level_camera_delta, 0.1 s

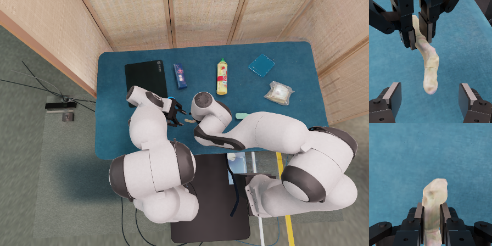R 68 1066 259, 0 100 0, 24 0 -97, 14. L -17 1059 264, 68 71 -18, -24 -1 -97, 53. Camera 1183, 0 98 22, 100 0 0

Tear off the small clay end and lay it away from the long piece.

R500500500500500500487 L505506498500500500501
